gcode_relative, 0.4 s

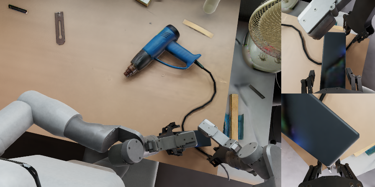R 176 -395 43, -2 15 -99, 83 -55 -11, 29. L 202 -260 102, 26 -61 -75, -92 -40 0, 72. Camera 182 -166 857, 19 9 -98, 21 -98 -5

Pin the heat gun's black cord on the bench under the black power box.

T1 G91 G1 X-17.9 Y-42.8 Z26.2 A3.2 B-2.7 C-0.5 S33.9
T2 G91 G1 X6.1 Y48.9 Z28.9 A0.0 B-0.1 C-0.1 S72.4
